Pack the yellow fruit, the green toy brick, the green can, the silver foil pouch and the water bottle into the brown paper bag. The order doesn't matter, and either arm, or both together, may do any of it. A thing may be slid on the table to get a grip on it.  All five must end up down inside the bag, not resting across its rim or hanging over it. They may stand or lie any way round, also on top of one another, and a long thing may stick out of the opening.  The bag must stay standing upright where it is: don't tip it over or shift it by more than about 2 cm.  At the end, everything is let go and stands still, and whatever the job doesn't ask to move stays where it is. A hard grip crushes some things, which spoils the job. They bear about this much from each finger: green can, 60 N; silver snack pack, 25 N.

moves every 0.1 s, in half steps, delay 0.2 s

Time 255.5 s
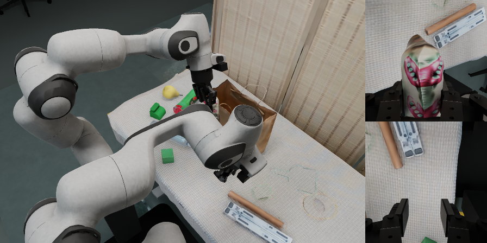C550 R540711367499600507423504437040e443642293 L525695428516591462546459421030e414625387

R573480504490484509527 L534478580517488518500
R579494509490484511514 L536488580516488516500
R583502512492484508500 L537490583518488516500
R594504514491482506500 L541488591523488517500
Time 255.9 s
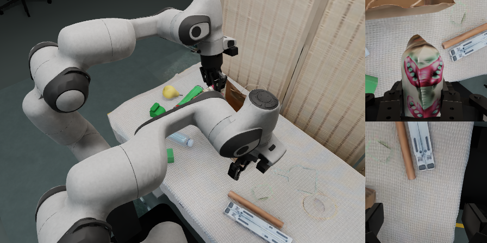C550 R553701366503600503428504431085e451637297 L532688441512596474552472420030e423625393

R580506515493484506500 L532486579520488514500
R555508515495488505500 L536490580520488514500
R530510513497490505500 L537496583520488514500
R515510509497492503500 L541500589522488513500
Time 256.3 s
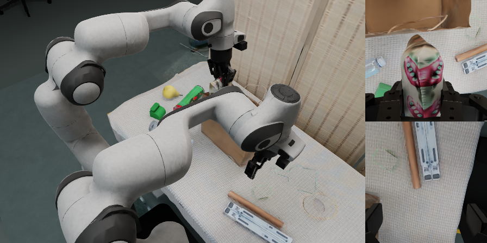C550 R563701367502600501431502428085e460632301 L539688449508598481556480420030e431625399

R508508506498492500500 L536498578517488512500
R505508503498494500500 L534500570517490510500
R505508503498494500500 L528498563515490509500
R506508500 L522496556515490509500
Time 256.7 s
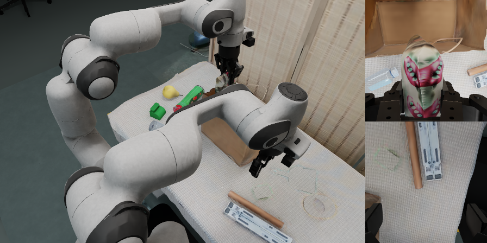C550 R565701368500600501432501427085e464630302 L546690460504599489560489421030e439628406

R506506500 L517494549514490507500
R504504501 L511492545514492507500
L507490537512492505500
L504488534512494505500
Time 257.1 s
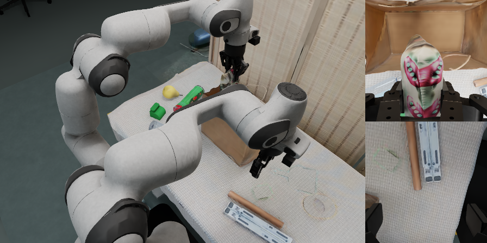C550 R565702368501600499433500425085e464630303 L550692466503600492561492421030e444630410

L503488530512494505500
L503488530512494505500
L503488528512492505500
L502488524512492505500
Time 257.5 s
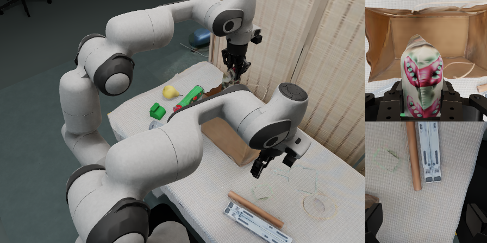C550 R566702368500600499434500425085e465630303 L552692469502600494562494422030e446631412

L499488521510494506500
L496486516510494506500
L491484515510494506500
L491484513509494504500
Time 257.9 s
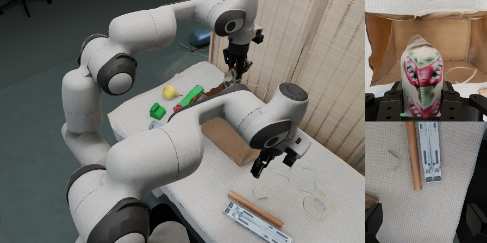C550 R566702368500600499434500425085e465630303 L553693471502600496563495422030e448632413

L489484513509494504500
L490486511507496502500
L491488506
L494494501
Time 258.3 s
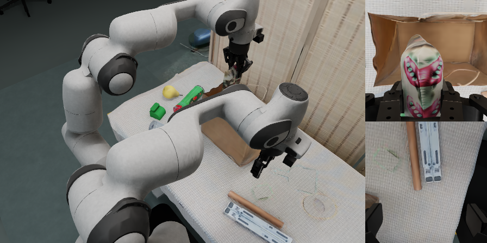C550 R566702368500600499434500425085e465630303 L553692472501600498564498423030e448632414

L496496499
L495500497
L495500497
L496500499
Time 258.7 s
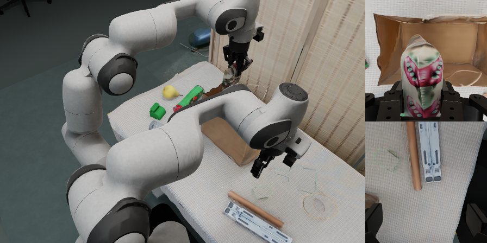C550 R566702368500600500434500425085e465630303 L553691473500600500565500424030e448632414

L496500499
L496500499
L496500499
L496500499
L495500497
L495500497
L495500497
L498502499
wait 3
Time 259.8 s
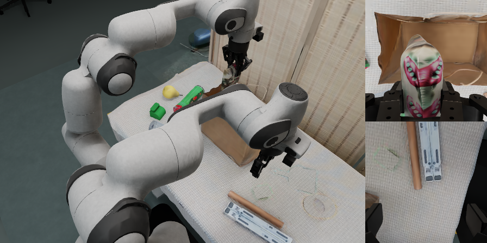C550 R566702368500600500434500425085e465630303 L552691472500600500565500424030e448632413

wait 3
L500528500503500503500
L498556500508500506500
L499584502511500510500
L499600502513500511500
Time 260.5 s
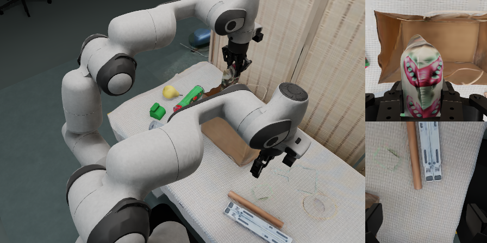C550 R566702368500600500433500425085e465630303 L552692472499600500565501424030e448632413

L498602500513498511500
L499602504515498511500
L501602506515498509500
L502602508515498509500
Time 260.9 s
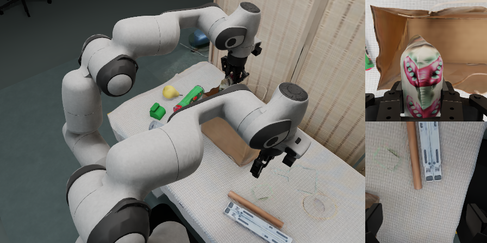C550 R566702368500600500433500425085e465630303 L550707472492599507563510423030e449632412

L504604507513498509500
L506606509513496511500
L508604508513496511500
L508606508515496509500
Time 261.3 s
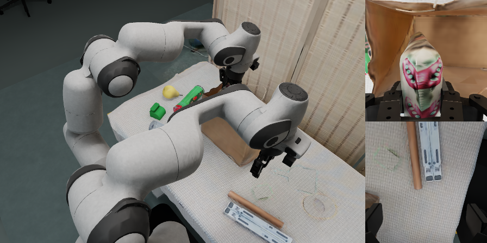C550 R566702368500600500433500425085e465630303 L548719472488598513563517424030e450633412

L511606510515498509500
L509606510513498509500
L505606511510498508500
L504606516510498506500
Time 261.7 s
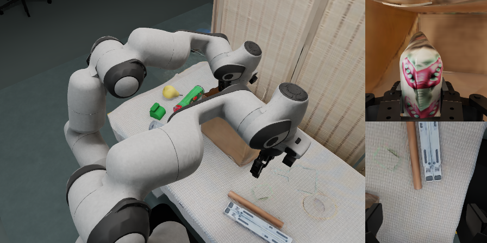C550 R566702368500600500433500425085e465630303 L547736472482596520561527426030e455635414

L506584515507498504500
L502582518505498503500
L501582520
L501584520
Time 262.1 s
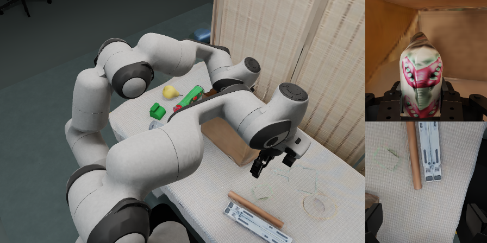C550 R566702368500600500433500425085e465630303 L546749473478595523560531426030e459638416

L499586521
L504578516
L511568510
L514546507
